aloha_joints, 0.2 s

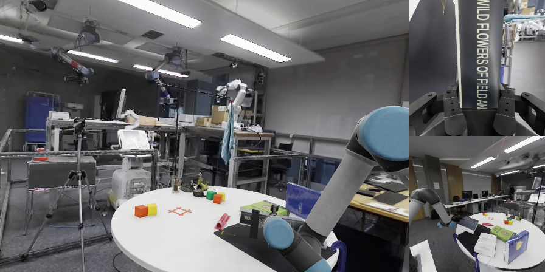R joints -159 -51 119 -194 -159 -38, 546 109 161, 54 -79 -29, 16 -24 96, 46. Camera 74 917 530, 74 -67 -6, -66 -75 7
[-2.769, -0.882, 2.072, -3.389, -2.777, -0.660, 0.54]

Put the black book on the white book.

[-2.825, -0.925, 2.122, -3.472, -2.742, -0.740, 0.12]
